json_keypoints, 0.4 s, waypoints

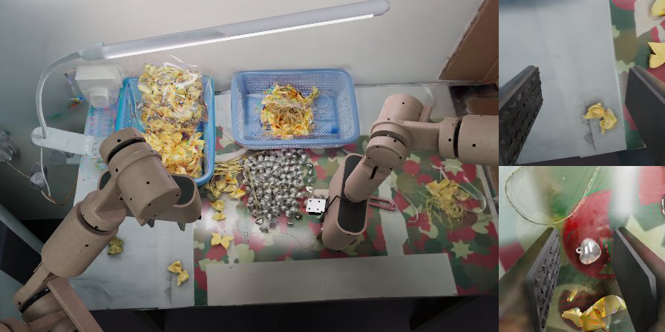R 422 -144 16, 3 13 -99, 98 -21 0, 31. L 407 162 97, 9 -2 -100, -13 -99 1, 51. Camera 59 12 958, 47 0 -88, -1 -100 0
{"right": {"points": [418.7, -160.0, 135.2, 397.0, -138.3, 16.3, 447.2, -149.3, 16.3]}, "left": {"points": [395.6, 164.3, 216.7, 402.4, 126.6, 97.6, 411.6, 196.8, 97.0]}}

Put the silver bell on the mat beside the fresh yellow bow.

{"right": {"points": [418.6, -160.1, 134.1, 402.9, -139.7, 15.3, 441.2, -148.1, 15.2]}, "left": {"points": [411.6, 198.1, 232.4, 410.1, 162.3, 112.5, 416.1, 233.1, 112.3]}}
